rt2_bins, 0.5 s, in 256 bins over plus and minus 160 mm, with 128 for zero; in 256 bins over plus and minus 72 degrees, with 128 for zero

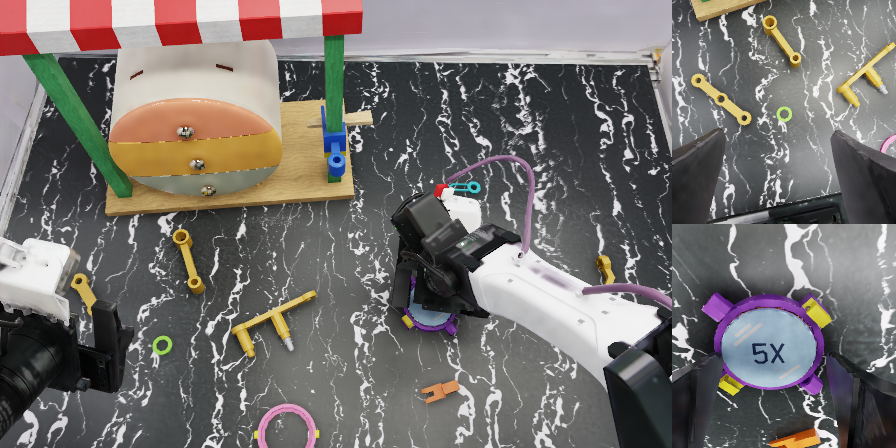R 283 -129 29, 34 -5 -94, -11 -99 2, 78. L 173 278 238, 81 -16 -56, -20 -98 0, 78. Camera -7 10 853, 44 1 -90, 3 -100 0

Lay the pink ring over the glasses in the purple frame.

0 127 128 141 128 128 128 33 128 128 128 128 128 128 33
